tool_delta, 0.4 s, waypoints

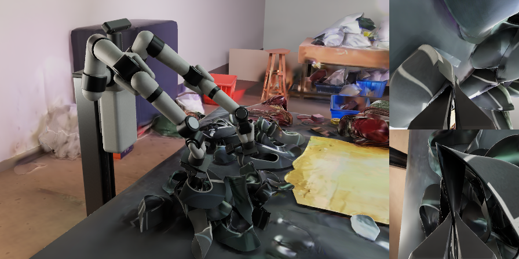R -17 738 1516, -24 86 44, 91 36 -22, 3. L 268 840 1945, 20 81 55, -16 -53 83, 3. Camera 887, 0 34 94, 100 0 0

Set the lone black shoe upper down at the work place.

R496504512501500499522 L500500500500500500497
